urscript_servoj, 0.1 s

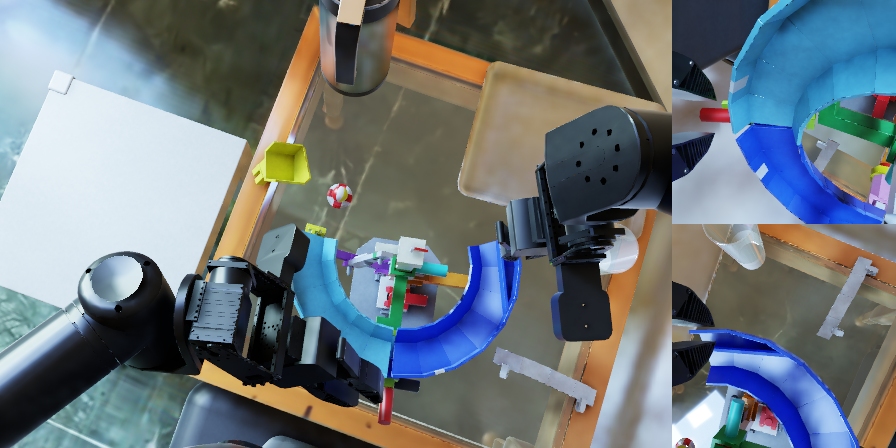R joints -92 -21 138 -82 40 -32 28, 375 -154 208, -3 -2 -100, -39 92 -1, 12. L joints 11 25 -28 -103 123 48 57, 152 -24 214, -17 -67 -72, 39 -72 58, 27. Camera 172 16 1086, 18 6 -98, 31 -95 0
servoj([-1.5971, -0.3600, 2.4138, -1.4286, 0.6983, -0.5644, 0.4973]) # right
rq_move(223) # right
servoj([0.1988, 0.4440, -0.4890, -1.8064, 2.1456, 0.8413, 1.0035]) # left
rq_move(181) # left

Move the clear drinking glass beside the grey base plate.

servoj([-1.6418, -0.3893, 2.4076, -1.4794, 0.6790, -0.5746, 0.5213]) # right
rq_move(224) # right
servoj([0.3136, 0.4965, -0.3880, -1.9569, 2.1979, 0.7454, 1.0487]) # left
rq_move(203) # left
